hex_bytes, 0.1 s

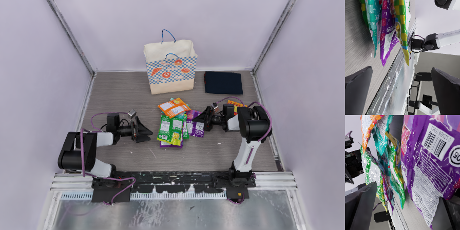R 123 931 482, -87 35 35, 34 94 -8, 69. L -139 872 379, 94 25 22, 27 -96 -5, 86. Camera 972, -2 87 50, 100 2 0

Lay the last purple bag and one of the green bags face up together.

8008008008008008003628018038068057FB7FA055
